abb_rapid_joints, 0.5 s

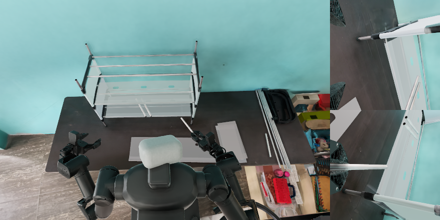R joints 35 -30 -13 -138 -22 32 24, 389 -213 127, 75 48 -45, 54 -84 0, 11. L joints 13 16 45 -132 -17 54 -81, 372 435 175, 73 -34 -59, -41 -91 2, 92. Camera -129 -34 1360, 50 0 -87, -3 -100 -2
T_ROB_R: MoveAbsJ [34.9,-29.7,-13.3,-137.7,-22.1,31.6,23.6], vmax, fine, tool0;
T_ROB_R: g_MoveTo 10.6;
T_ROB_L: MoveAbsJ [13.2,15.5,44.7,-131.7,-16.9,54.4,-81.1], vmax, fine, tool0;
T_ROB_L: g_MoveTo 92.4;

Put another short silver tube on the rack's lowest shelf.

T_ROB_R: MoveAbsJ [10.3,-17.0,14.5,-143.0,-13.8,57.4,2.5], vmax, fine, tool0;
T_ROB_R: g_MoveTo 0.0;
